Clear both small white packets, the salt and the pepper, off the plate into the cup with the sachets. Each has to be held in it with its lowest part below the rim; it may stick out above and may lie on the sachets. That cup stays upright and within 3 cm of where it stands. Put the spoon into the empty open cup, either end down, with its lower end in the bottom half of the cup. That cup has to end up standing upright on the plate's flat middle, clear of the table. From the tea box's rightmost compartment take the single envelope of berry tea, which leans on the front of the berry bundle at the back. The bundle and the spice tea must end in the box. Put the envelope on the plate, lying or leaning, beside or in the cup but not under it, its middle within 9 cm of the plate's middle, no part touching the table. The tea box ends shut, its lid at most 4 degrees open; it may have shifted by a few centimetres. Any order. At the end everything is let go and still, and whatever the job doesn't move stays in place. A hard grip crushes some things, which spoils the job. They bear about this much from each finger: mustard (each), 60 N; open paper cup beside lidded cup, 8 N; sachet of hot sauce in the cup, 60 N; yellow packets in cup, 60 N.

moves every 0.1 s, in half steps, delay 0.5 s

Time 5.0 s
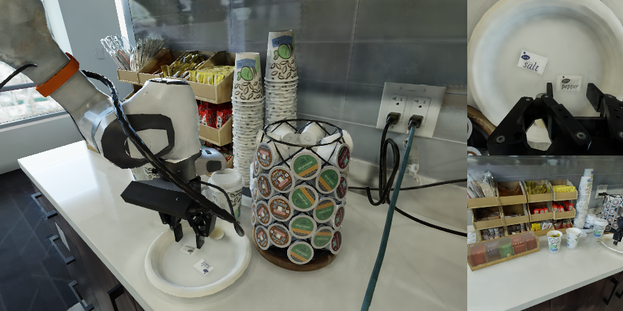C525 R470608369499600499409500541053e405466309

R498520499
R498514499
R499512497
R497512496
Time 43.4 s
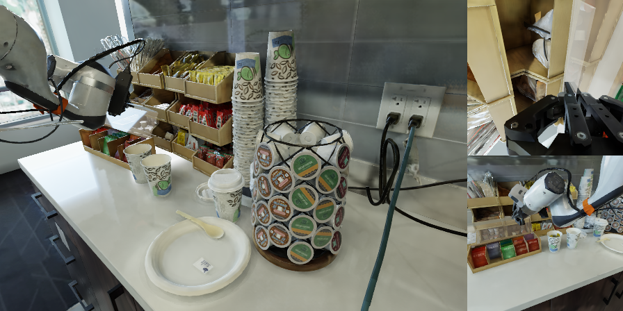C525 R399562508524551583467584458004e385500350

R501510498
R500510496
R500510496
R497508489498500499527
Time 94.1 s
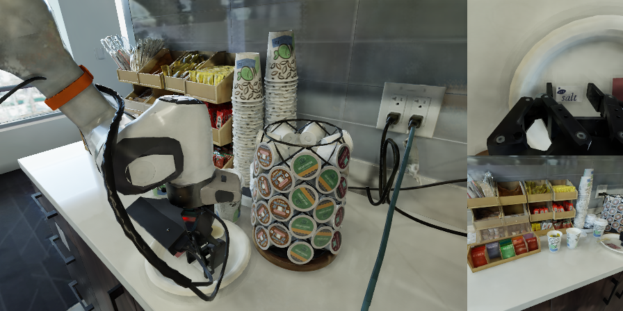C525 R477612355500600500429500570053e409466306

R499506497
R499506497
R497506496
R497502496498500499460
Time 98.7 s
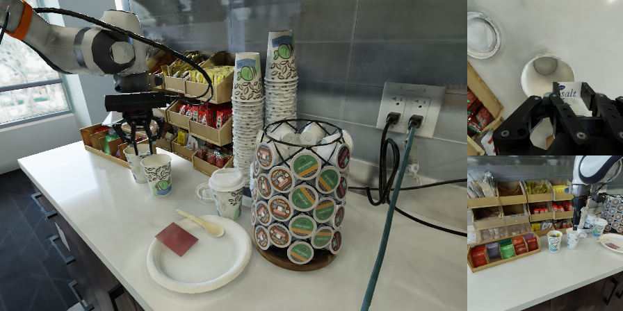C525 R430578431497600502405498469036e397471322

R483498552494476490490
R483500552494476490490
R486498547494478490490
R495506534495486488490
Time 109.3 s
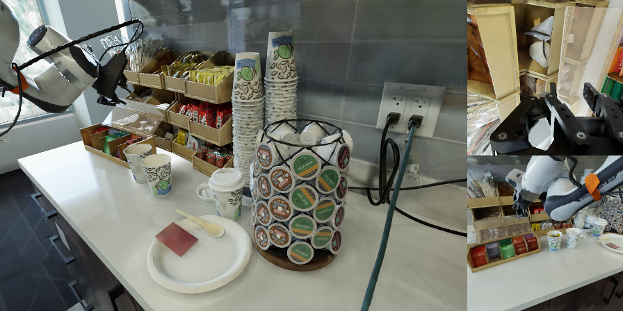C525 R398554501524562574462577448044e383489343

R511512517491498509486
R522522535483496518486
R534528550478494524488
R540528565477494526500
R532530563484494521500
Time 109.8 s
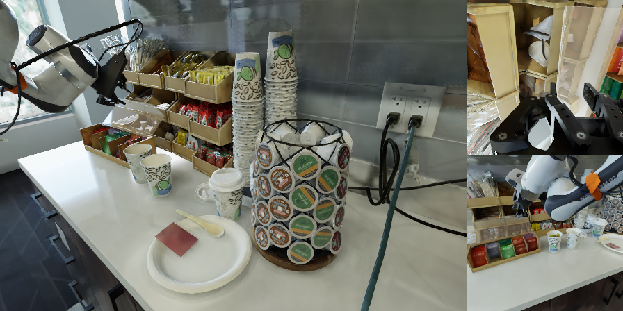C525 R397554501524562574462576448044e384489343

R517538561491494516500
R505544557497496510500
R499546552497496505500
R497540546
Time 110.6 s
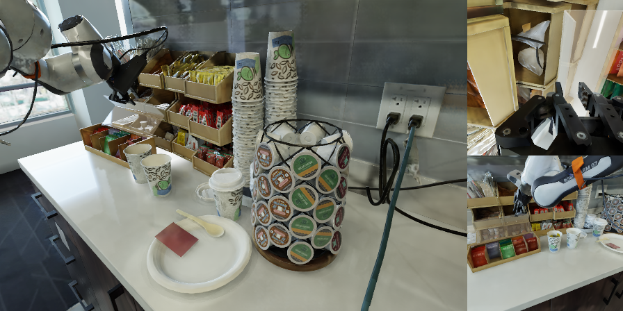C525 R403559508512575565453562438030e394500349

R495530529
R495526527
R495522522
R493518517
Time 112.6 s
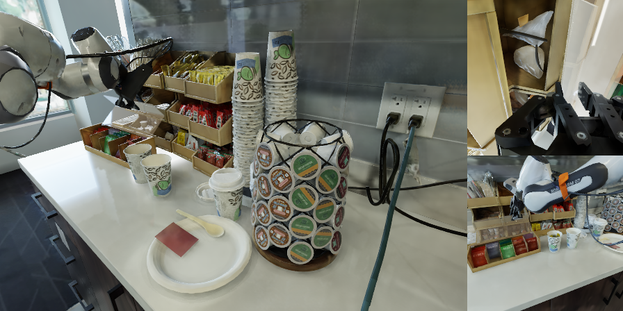C525 R403565515510575565454562436030e393514355

hold
hold
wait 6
R499496497502500501470
R499496497502500501470
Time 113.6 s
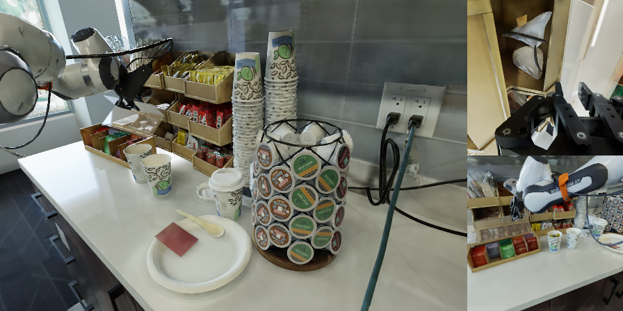C525 R403566515510575565454561436030e393514355

R498496499502500501473
R498496499502500501482
R491494491513500493492
R483492482523500483500
R477488471532500474500
R471488461534500471500
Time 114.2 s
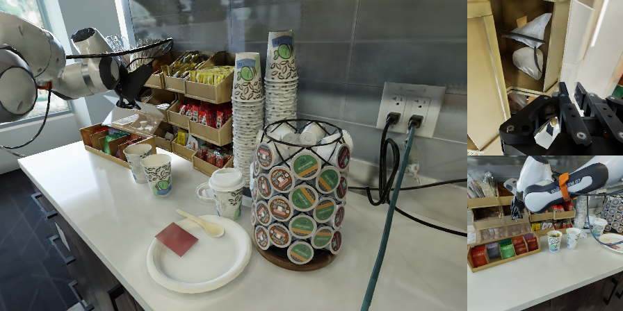C525 R404565515510575565453562436008e393513355

R469490453535500469496
R470500454529500472496
R472496460523498478496
R472508464520498479496
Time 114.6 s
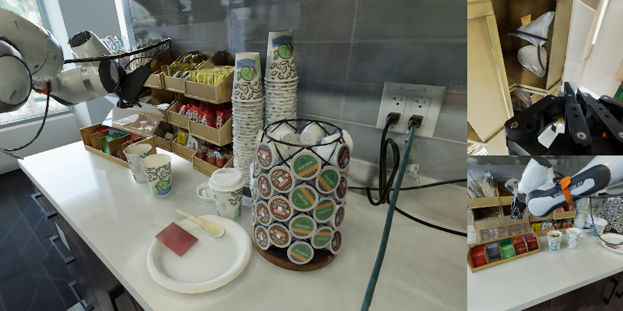C525 R402564514516565574458572445004e389507353

R466502475518496480496
R453502481525494475496
R440506485530492471496
R426508485537490465496
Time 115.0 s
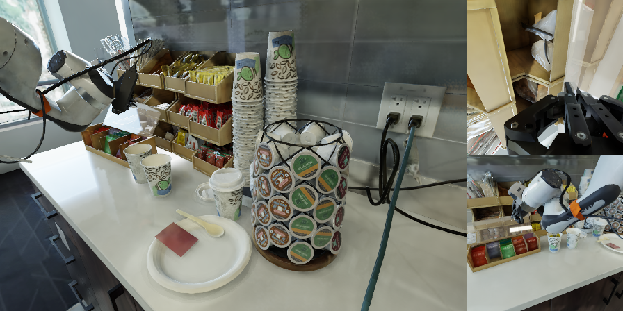C525 R401562509524551582465584458004e378502351

R420508497530488471496
R409512503528486470496
R412516507525484470496
R417516507524484472496
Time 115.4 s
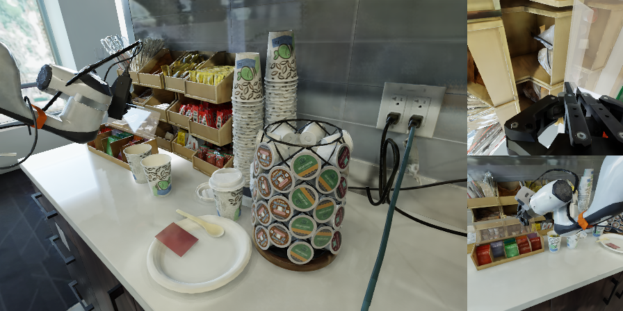C525 R403562502530541586470590468004e360507349

R421516512517484477496
R423518513514484478496
R424518513513486480496
R425520512513486480496
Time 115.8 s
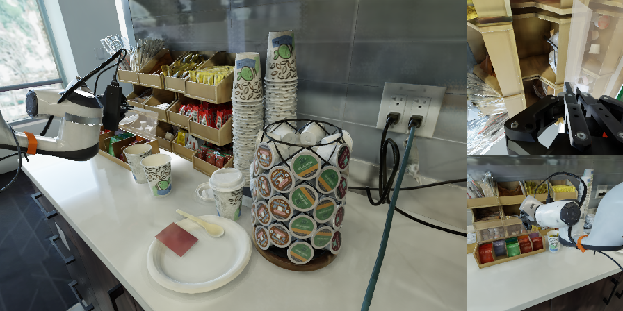C525 R401562497536524590481596482004e342524347

R424522511513486480496e486598479
R423522508513486480496e491596479
R425522512510486482496
R430520516505486487496
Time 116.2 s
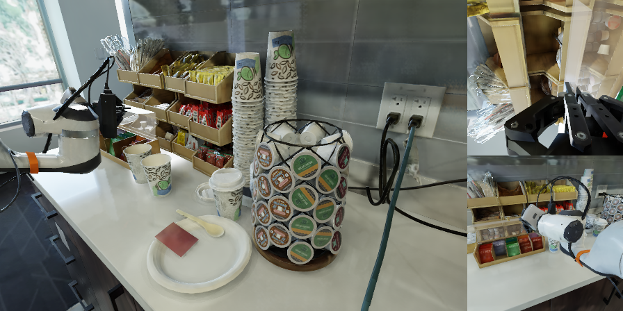C525 R400562495537513592488599491004e336539344

R432518520501486489496
R436516522499488490496
R436516522498488492496
R436516522498488492496
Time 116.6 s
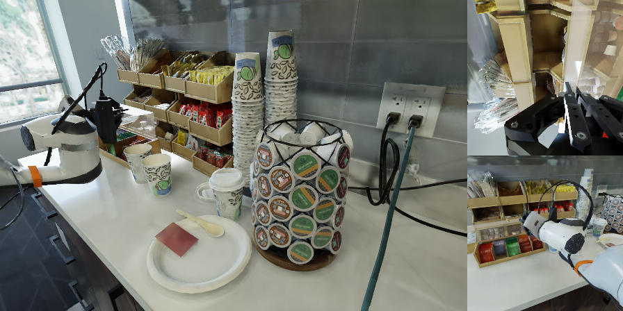C525 R398563494537504593494600498004e334549342

R440516522497488494496
R455516519497490494496
R474514513496494495496
R493514508
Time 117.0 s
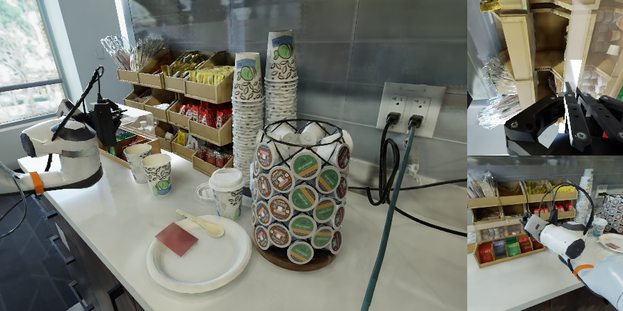C525 R397563493537501593496600500004e334553341

R503514504
R508514502
R506514501
R506514501
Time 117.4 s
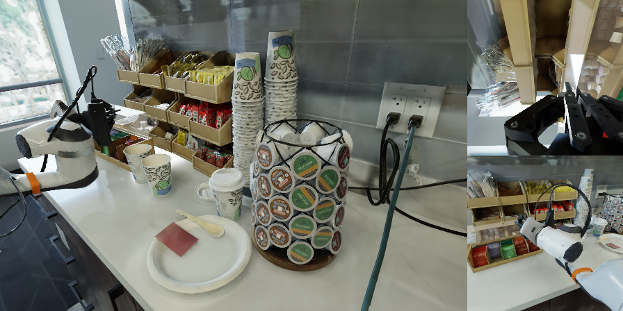C525 R389563496532501595499600500004e333554341

R506514501
R493510483496510503540
R480506466494518503540
R469520456491528504540
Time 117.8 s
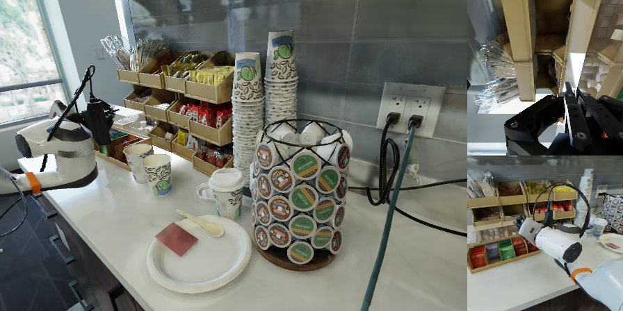C525 R389563496532501595500600499004e334554341

R462530448489534508540
R467544452485538510540
R477552458484538512540
R493560471481538515540
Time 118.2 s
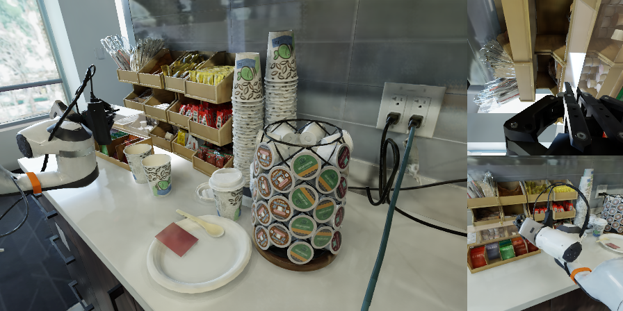C525 R389564496533501594500600499015e332554340

R501566482478534515538
R501572494479524518529
R499576502479516518520
R502570505481510519511
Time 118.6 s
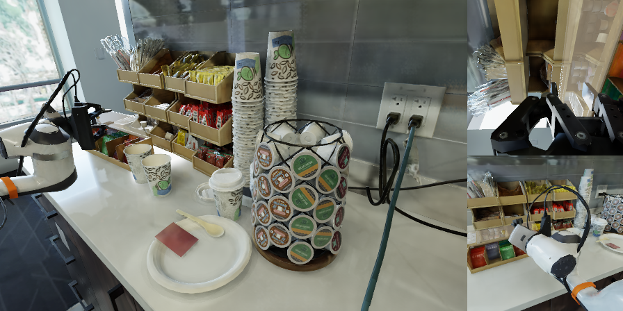C525 R382571492549509587497600492055e325554333

R504566509481508519500
R506554510482506517500
R504546509482506515500
R502534505486506513500
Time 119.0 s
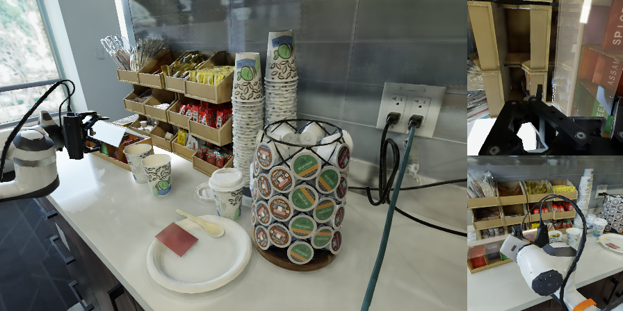C525 R381582491556518581491598484086e324553332

R499526502487506511500e514446521
R497518496491506509500e507452513
R498514492493506508500
R493516480497508510500
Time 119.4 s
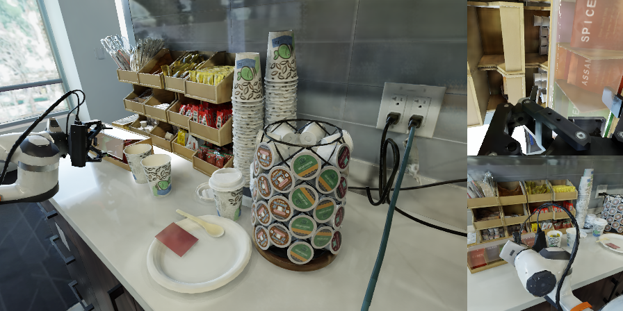C525 R382593493556527578485596477089e326551335

R486518472497508510500
R483514464498508508500
R482510458498508508500
R485506456498508508500
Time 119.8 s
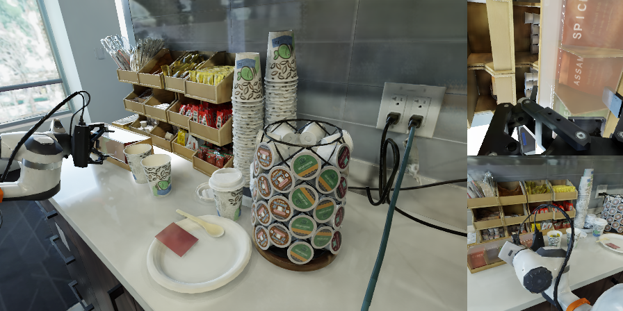C525 R381595494555531577484595473089e328548338

R493500455498510508500e470458475
R499494456499510506500
R502492455499510506500
R503494454498510508500
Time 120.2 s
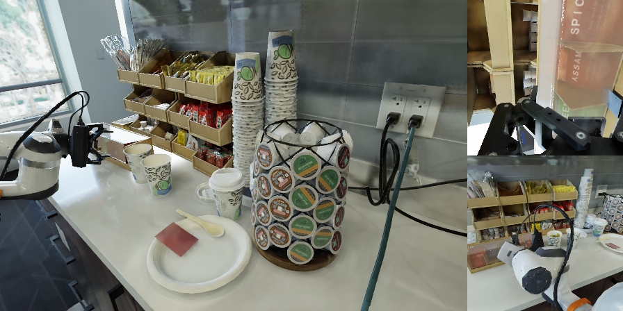C525 R379596494554532578484595473088e327546337

R505500457498510508500
R505504462496508507500
R509506466497508505500
R510508469497508505500
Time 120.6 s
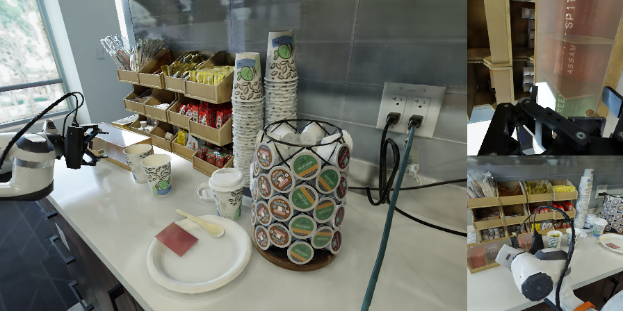C525 R376595492554532578484595473088e325545335

R510508469499508506500
R509508471499508506500
R507504474499508506500
R506502481498506504500
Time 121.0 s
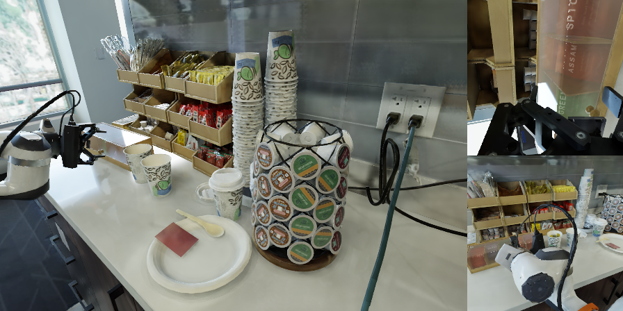C525 R375594490554532578483595472088e324543334

R506498489
R505498496
R504498500
hold
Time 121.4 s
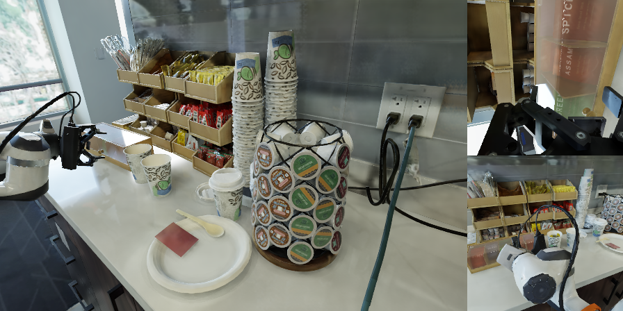C525 R376595488555533576481594473088e323542333

R503502504
R500502504
R500502504
R500500504
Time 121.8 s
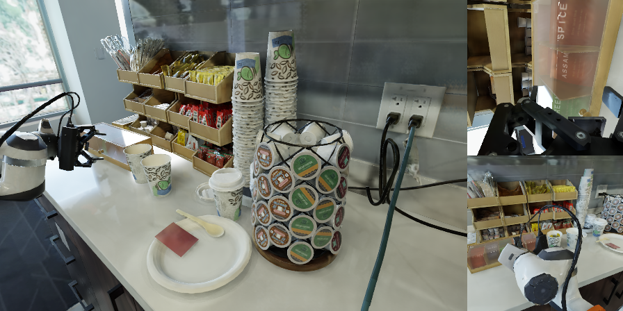C525 R376594486556535575480594472088e322540332

R500500504
R500500504
R500500504
R500500504
R500500504
R500500504
R500500504
R500500504
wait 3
R501470485508508511500
R501440469513516523500
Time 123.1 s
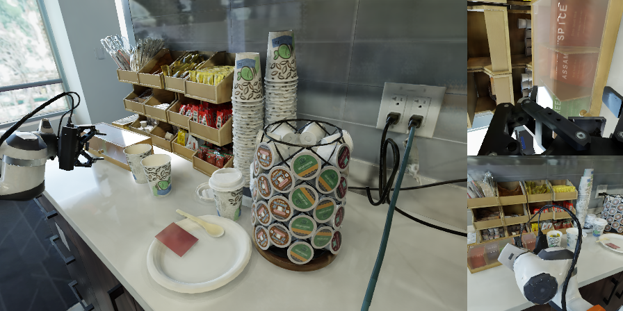C525 R376594486556535575479594472088e322540332

R501416453519524533500
R501402435521530541500
R505406423521532545500
R510416414520532547500
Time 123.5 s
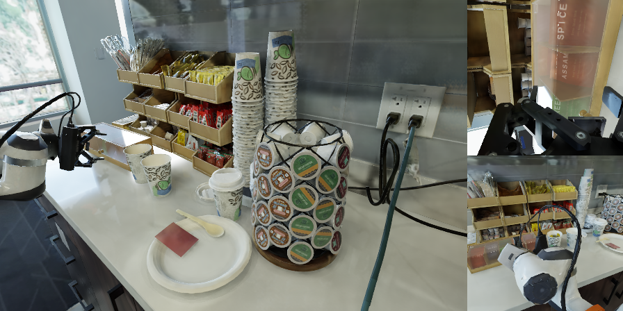C525 R377595486556535575479594472088e322539332

R521432411520532547500
R529444409519532549500
R539458407519532549500
R544466406519530549500
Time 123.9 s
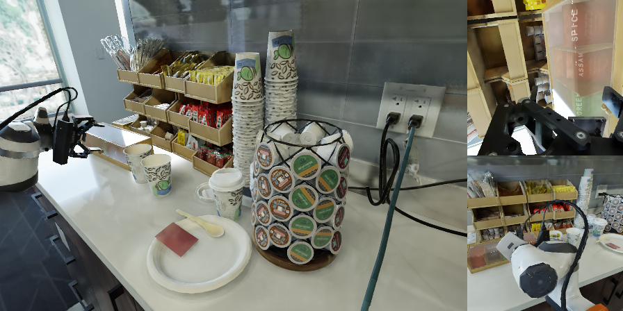C525 R377581483560534573464592486088e319533329

R553478403520530547500
R557486404520530547500
R561492401520530547500
R562496402522528548500
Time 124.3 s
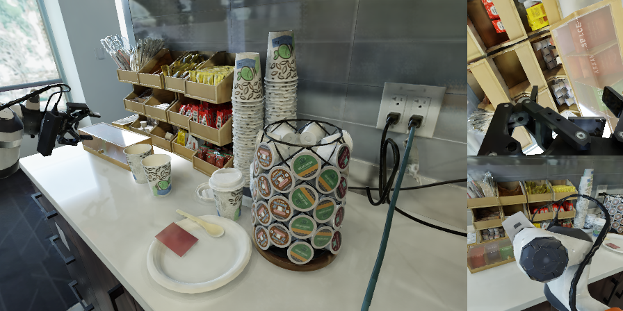C525 R380571474563538568445584503088e316524322

R562496402522528548500
R562496404523526549500
R562496404523526549500
R562498404525526550500
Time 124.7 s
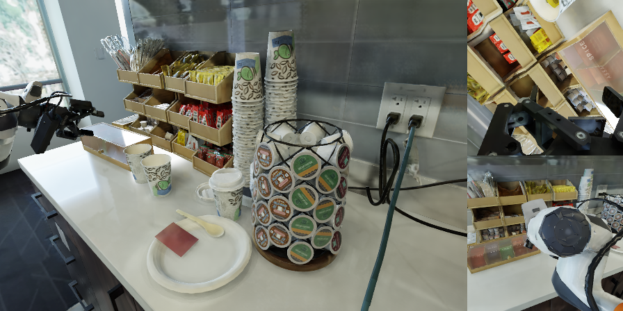C525 R389567464565544562432570521088e316516318

R562502404523526549500
R559504404523526549500
R537504424517518539500
R537514424518516537500
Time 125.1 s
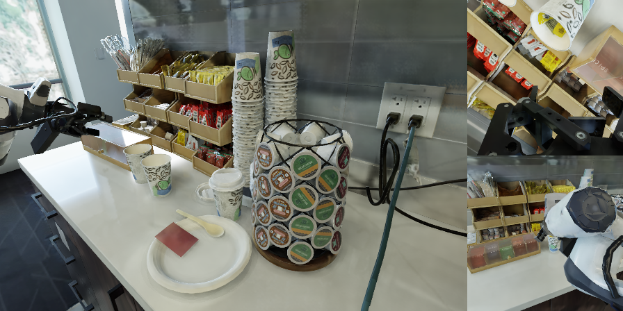C525 R400567454565550558425553538088e317508315

R539522424518516537500
R538524425518516535500
R540540426516514534500
R539552428515514531500
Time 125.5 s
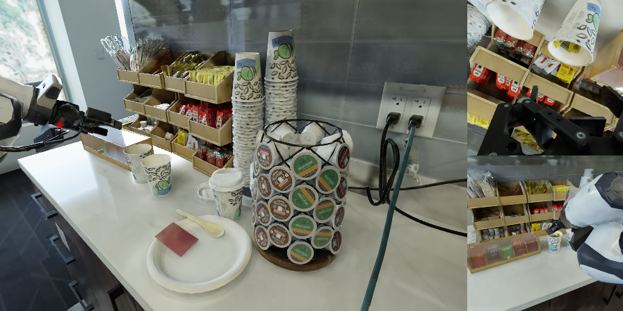C525 R411566443563555555423534554088e321499314

R542558432514512528500
R531546444513510523500
R524542452512508520500
R517536457510506519500
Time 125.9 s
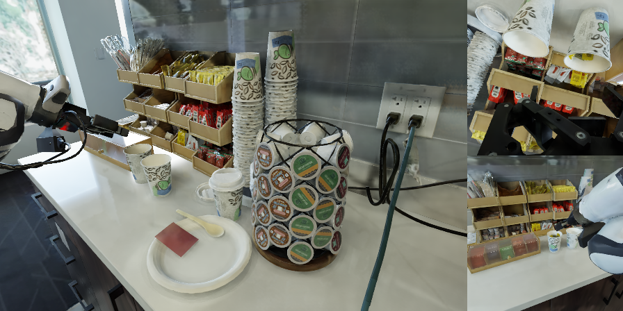C525 R418568435560559554424520562088e327491313

R514536458509504516500
R513530459508504514500
R509526462507504513500
R507520465506504510500
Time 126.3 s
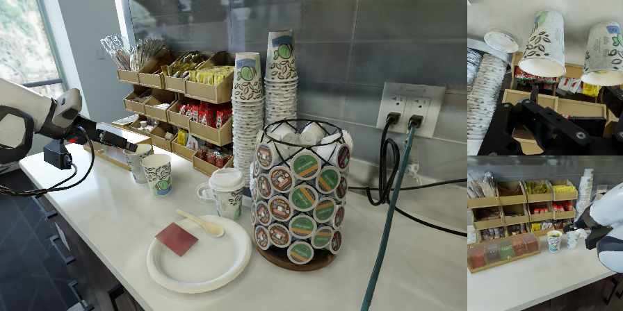C525 R424575429558562553427511567088e334485316

R505518466504502509500
R505518466505502507500
R505518466505502507500
R507518467505502507500
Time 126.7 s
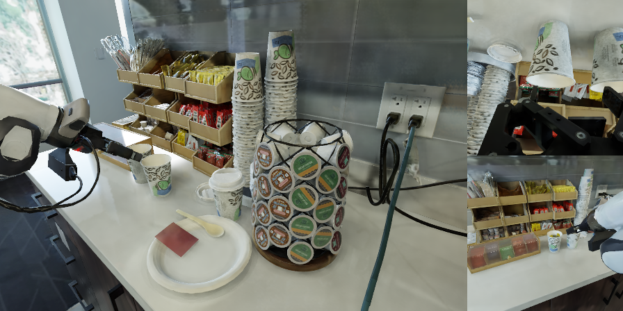C525 R427580426556563554428506569088e340482319

R503514470503502506500
R501508473
R497504476
R495504477
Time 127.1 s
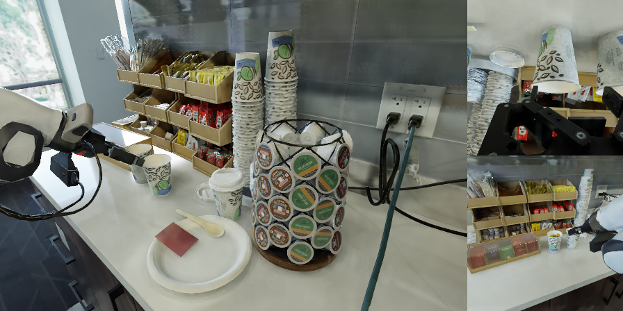C525 R429582424555563554429503570088e344481321

R495504477
R495504477
R496504477
R497504485
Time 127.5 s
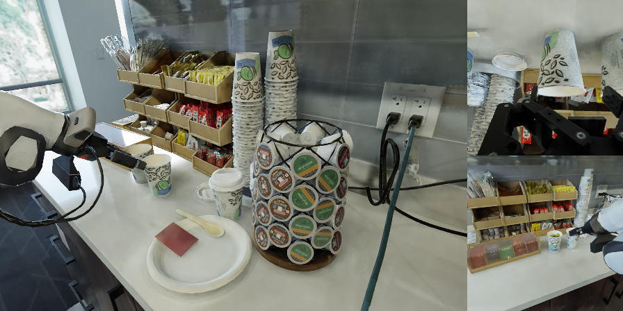C525 R430583424555564554429502571088e345480321

R498502492
hold
hold
hold
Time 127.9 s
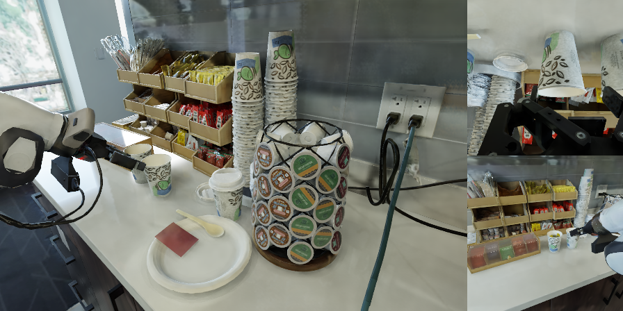C525 R429584422555564554429501571088e346479321

hold
hold
hold
hold
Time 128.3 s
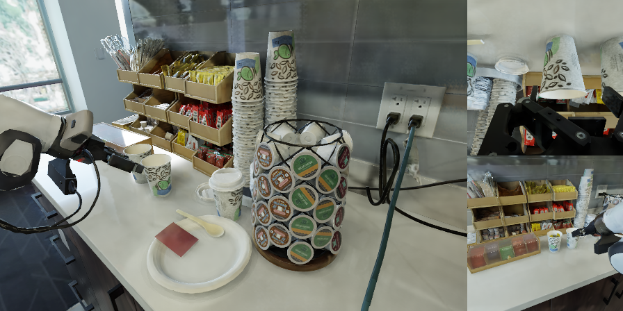C525 R429584421554564555429499571088e348478320

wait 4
R519522515504498493500
R530540528508498489500
R535544528510500490500
R540546531511504488500
R533544532513504489500
R525540534512504491500
R520538531511504492500
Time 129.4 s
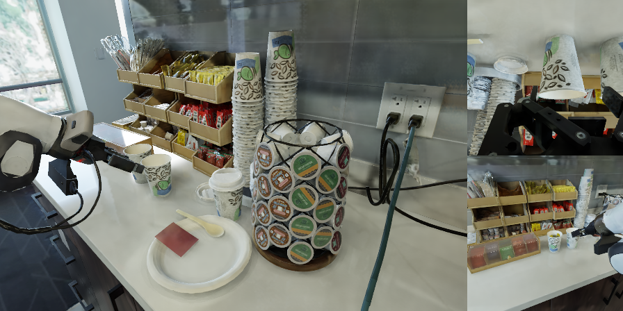C525 R430586422554562557428500569088e349480324

R516530525510502494500e470566538
R513522523506502497500e475554530
R515518519505502498500
R517510518505504498500
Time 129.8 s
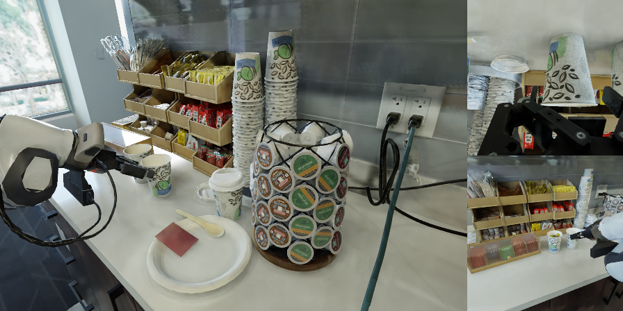C525 R435591425557557559428501569088e351486332

R519506519
R515504515
R513506514
R511508513
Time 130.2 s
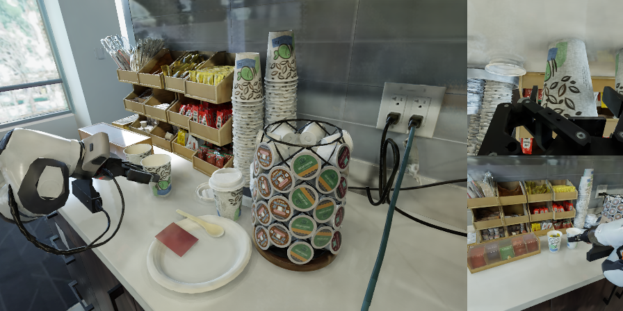C525 R436596428559555560428501569088e349493337

R508508511e488524509
R507508508e487522507
R506506506
R505502503
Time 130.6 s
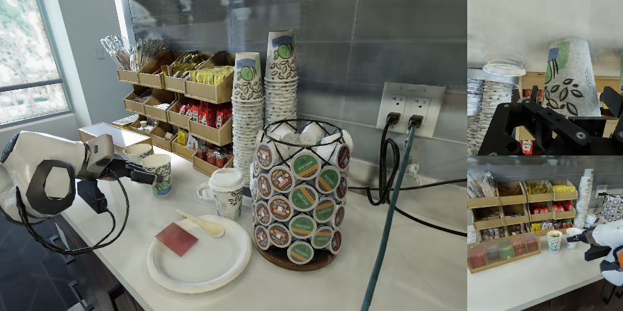C525 R438596429559553560428501570088e349496339

R504498505
R503498504
R503498504
hold
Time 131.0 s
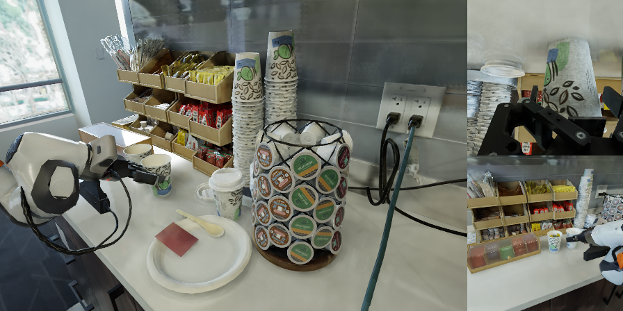C525 R439597430559554560428501569088e349497340

hold
hold
hold
hold
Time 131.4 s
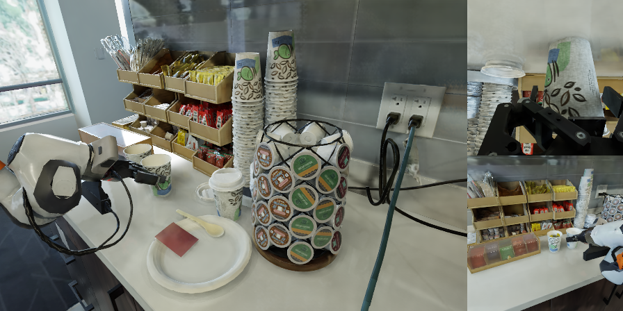C525 R439597431559553561429500570088e348498340

hold
hold
hold
hold
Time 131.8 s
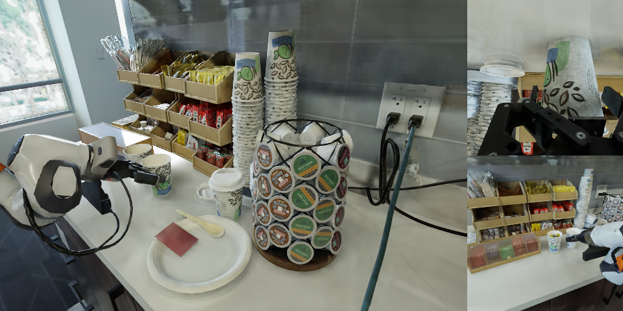C525 R439597431560552561429500570088e347499340

R498498499499500502491
R498498499500500500491
R498498499500500500493
hold
hold
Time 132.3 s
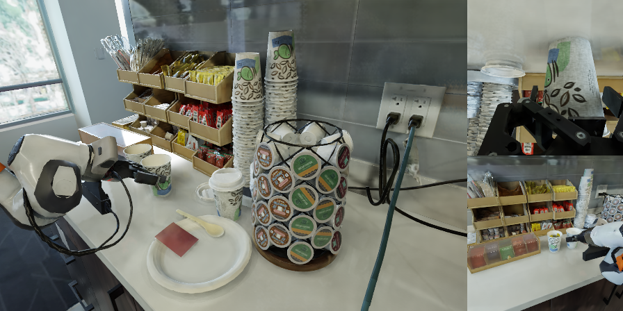C525 R439597431560553560429500570088e347499340

hold
hold
hold
hold
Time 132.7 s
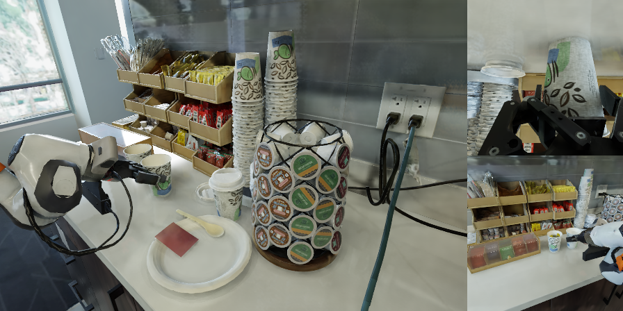C525 R439597431560553560429500570079e347499340

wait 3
R501488498
R501476498
R499464497
R497456496
R497442494
R496432491
R509430466496504503500
R523434442496510503500
R535458419496516503500
R541478408496518503500
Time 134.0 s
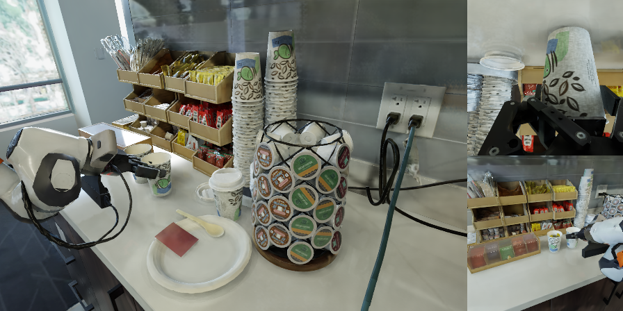C525 R440591432561552561430499571079e346496337

R539494412497518501500
R542498414498518499500e487492482
R546494416500520500500
R546492420501520498500
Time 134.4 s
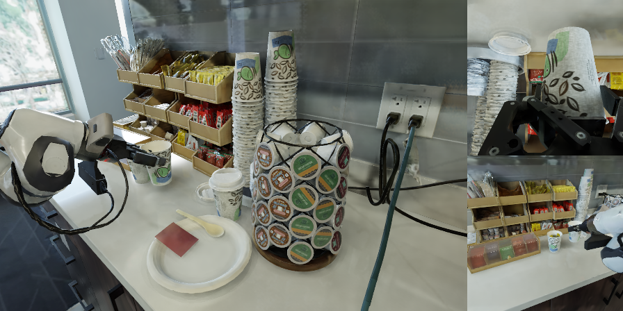C525 R444581427563552557433500574079e346490332

R546490420503522499500
R546490420505522498500
R545490426505520498500
R548488424505522498500
